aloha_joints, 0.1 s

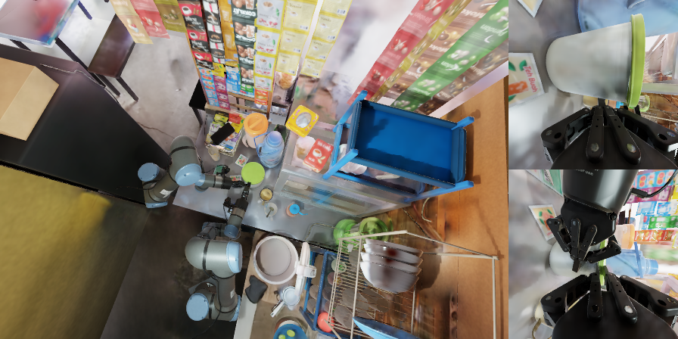R joints -30 -130 -125 59 77 -87, 498 80 150, 67 70 -26, 18 19 97, 11. L joints -99 -131 -142 69 73 -84, 492 87 96, 82 -44 -38, 34 -17 93, 0. Camera 397 -198 1496, 12 25 -96, 90 -43 0
[-1.735, -2.284, -2.472, 1.203, 1.271, -1.460, 0.00, -0.532, -2.270, -2.179, 1.034, 1.350, -1.527, 0.12]

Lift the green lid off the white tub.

[-1.737, -2.284, -2.472, 1.203, 1.277, -1.461, 0.00, -0.537, -2.248, -2.174, 1.008, 1.354, -1.529, 0.00]
